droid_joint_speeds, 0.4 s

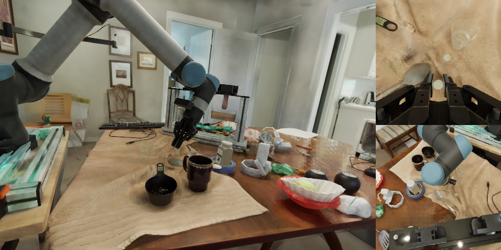R joints -182 -51 89 -100 -103 -203, 558 56 68, -46 -20 -86, -40 91 0, 16. Camera 441 -631 302, 21 95 -22, 98 -20 9

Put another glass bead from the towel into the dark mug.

[0.00, -0.05, -0.02, 0.07, 0.00, 0.00, 0.81]
